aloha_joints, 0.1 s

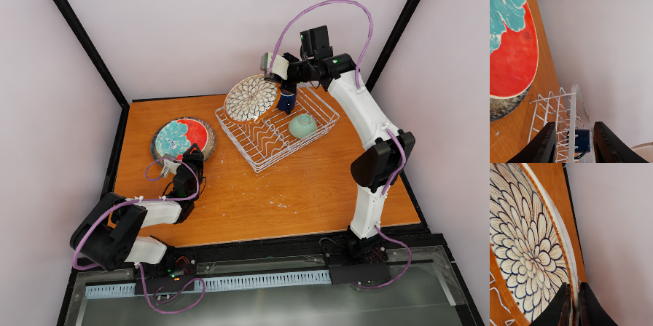R joints 18 112 122 -48 -28 -60, 474 -60 339, 51 68 -54, 82 -19 54, 5. L joints -31 79 16 53 -28 -84, 346 198 153, 99 -2 -16, 15 -20 97, 25. Camera -161 36 883, 52 -1 -86, -6 -100 -3
[-0.537, 1.374, 0.276, 0.926, -0.496, -1.466, 0.29, 0.309, 1.956, 2.135, -0.834, -0.486, -1.048, 0.05]

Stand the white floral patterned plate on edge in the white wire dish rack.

[-0.471, 1.393, 0.350, 0.587, -0.508, -1.696, 0.27, 0.271, 1.922, 2.080, -0.637, -0.496, -1.282, 0.00]
